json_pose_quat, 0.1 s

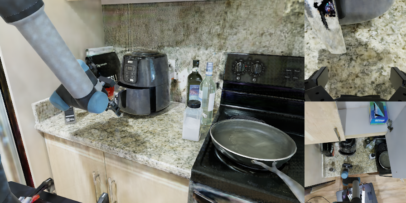R 559 162 80, 56 -3 -83, -8 -100 -2, 85. Camera -51 -522 479, 75 55 -36, 59 -80 0
{"arm": {"position": [0.559, 0.162, 0.080], "rotation": [0.004, 0.956, -0.039, 0.291], "gripper": 0.085}}

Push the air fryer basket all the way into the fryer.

{"arm": {"position": [0.548, 0.196, 0.048], "rotation": [-0.002, 0.948, 0.001, 0.320]}}
